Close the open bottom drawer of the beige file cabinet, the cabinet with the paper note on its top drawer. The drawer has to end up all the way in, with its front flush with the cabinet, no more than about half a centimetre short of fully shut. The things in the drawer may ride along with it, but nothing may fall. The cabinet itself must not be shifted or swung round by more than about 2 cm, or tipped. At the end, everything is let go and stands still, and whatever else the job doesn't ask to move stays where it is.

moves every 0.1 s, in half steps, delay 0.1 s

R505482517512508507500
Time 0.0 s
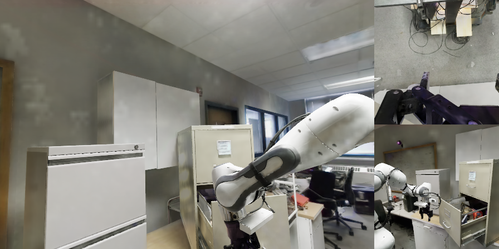C495 R546610404519597486422506438088e604499327

R509462535522514513500
R519436557534520518500
R532416572539524521500
R538406581543526522500
R541404582543526522500
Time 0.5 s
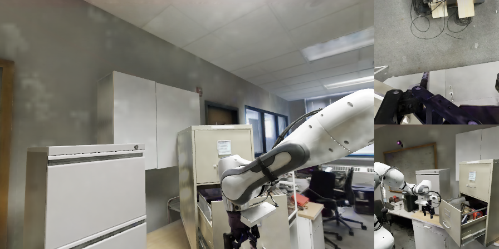C495 R546602413510600498416507446088e608499323

R537410585543526522500
R534416586543526520500
R530426587543526520500
R526434588541526520500
R519448584541526520500
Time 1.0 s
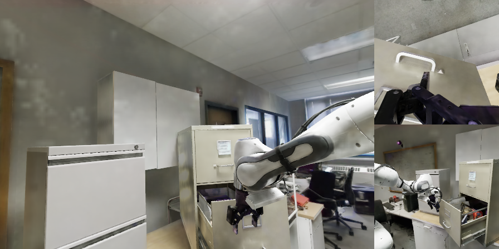C495 R551585429497597523408506462088e614500314

R516458581540526518500
R511472572540528518500
R506482562540526518500
R501492551530520513500
R499496542518512505500
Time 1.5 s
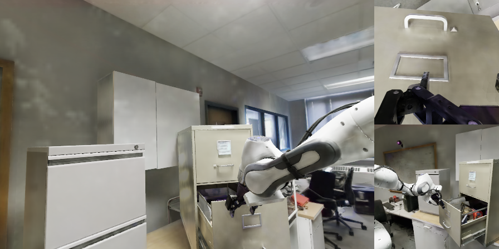C495 R552579444490588547402501478088e614501312

R499498542509506502500
R496498547506504500500
R494496555
R493496560
R491494567
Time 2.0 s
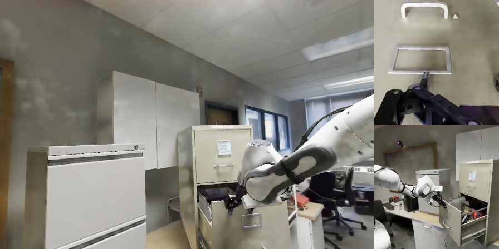C495 R551579449489585551402499482088e611500314

R490492579
R486492595
R484492608
R480492626
R479492638
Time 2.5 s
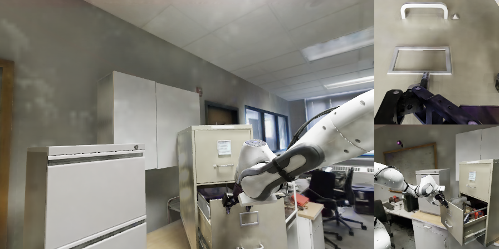C495 R550579455490586551401499483088e608499320

R476494649506498498500
R474494656506498500500
R476494643508498500500
R475494646511498501500
R476494647515498502500
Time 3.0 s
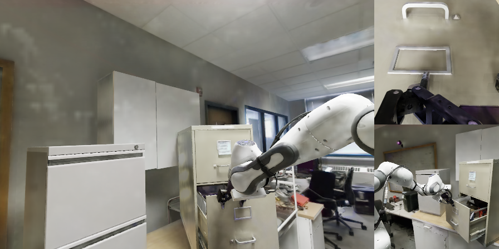C495 R548579471491586551401500483088e602499334

R476494641516498504500
R475494646518498504500
R474492648518498504500
R476492641518498504500
R475492646519498503500
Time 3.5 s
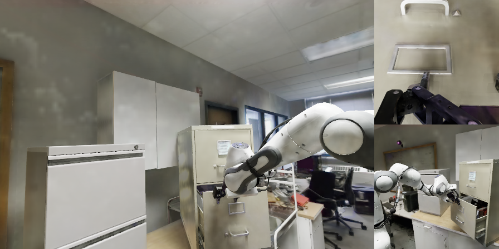C495 R545579487490582556401500483088e597501346

R474492650519498503500
R477492630517498502500
R477492629517498502500
R478492626517498502500
R478492620517498502500
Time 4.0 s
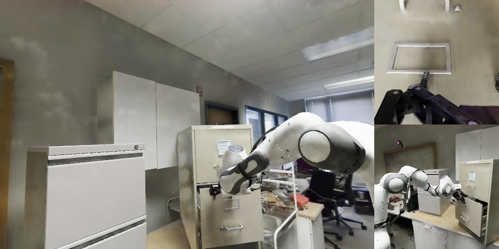C495 R542579502489579561401500483088e592506358

R479492615517498502500
R481492605515498502500
R482494596513498503500
R484494587511498501500
R484494579509498502500
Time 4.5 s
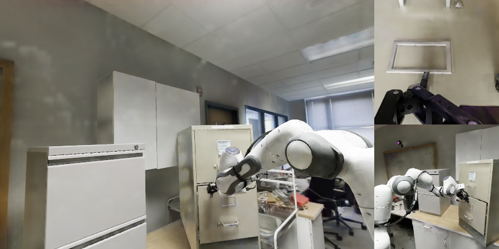C495 R540579514489575565401500483088e589510366

R486494572507498502500
R487494568507498502500
R488494563
R488494561
R500500500500500500500
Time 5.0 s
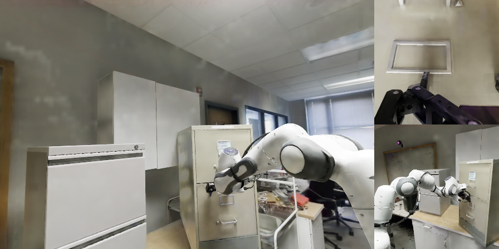C495 R539579519489575566401500483088e588512369

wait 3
R504500482
R507500465
R512490439
R517480419
R519476426
R521460424
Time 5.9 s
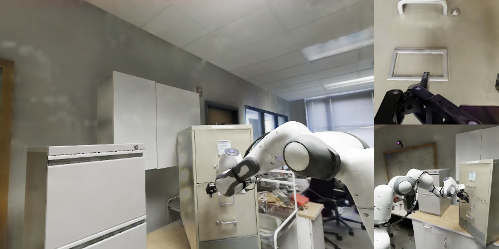C495 R539580513488575565402500482088e589510366

R523450425
R522442434
R519440441
R519452454
R517466464
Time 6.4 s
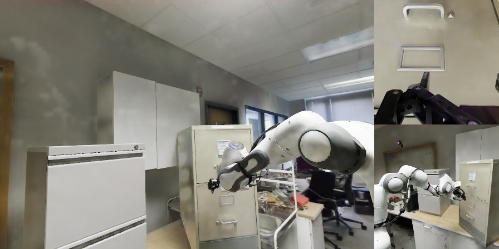C495 R541570504487574566402499482088e593505356

R514482475
R512494482
R511500487
R510500489
R510500489
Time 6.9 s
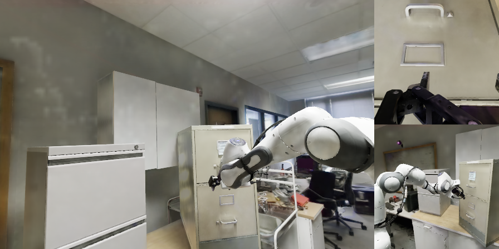C495 R541567501487574566402499482088e594503353

R510498491
R510496491
R506496492
R505498495
hold
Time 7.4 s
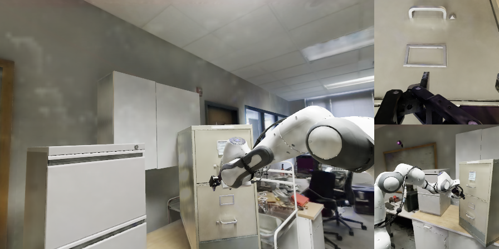C495 R542567500489575566402500483088e594503352

hold
hold
hold
hold
hold
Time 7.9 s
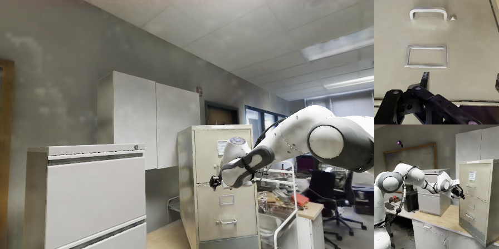C495 R543567500489575566401500483088e595503351

hold
hold
hold
hold
hold
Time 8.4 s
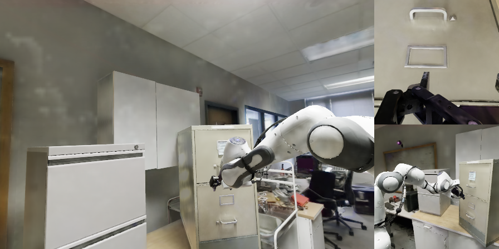C495 R543567500489575566401500483088e595503351

hold
hold
hold
hold
hold
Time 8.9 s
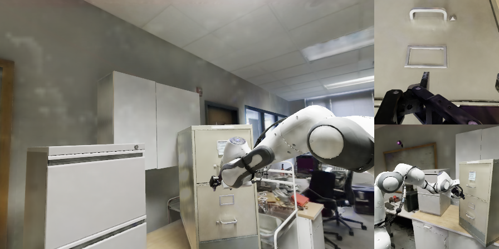C495 R543567500489575566401500483088e595503351

done
